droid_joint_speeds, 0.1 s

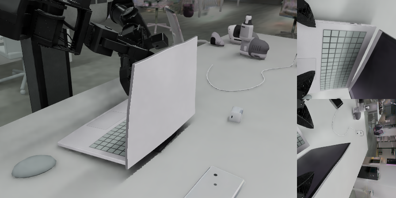R joints 19 -50 3 -140 -34 26 30, 346 -61 242, 41 84 -35, 90 -44 -1, 92. L joints 34 24 -20 -131 63 32 27, 250 9 47, 54 -52 -66, -1 -79 61, 92. Camera 753 -629 443, -53 73 -43, 80 60 3

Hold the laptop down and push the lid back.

[-0.27, 0.04, 0.12, 0.13, -0.03, 0.10, 0.02, 0.00, -0.01, -0.01, -0.01, 0.00, 0.00, 0.00, 0.01, 0.00]
